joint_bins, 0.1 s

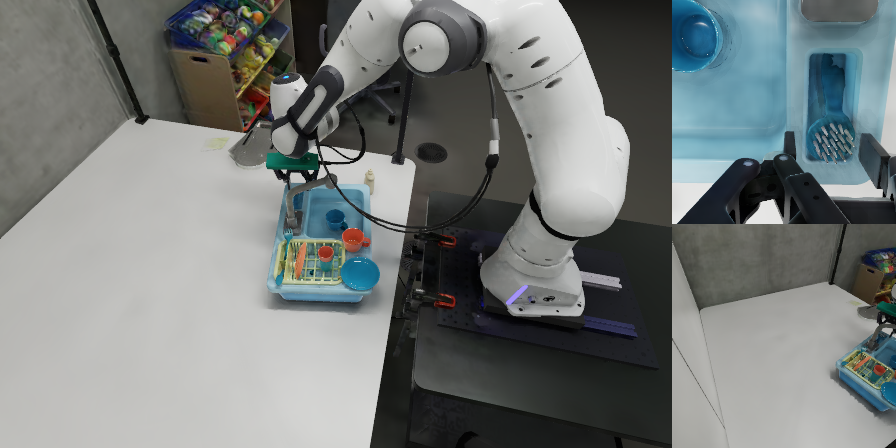R joints -17 42 -4 -105 5 146 56, 590 -225 127, -2 2 -100, 99 17 -1, 51. Camera 300 543 908, 14 -63 -76, -98 -22 0

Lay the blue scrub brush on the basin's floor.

128 128 128 128 128 128 128 148
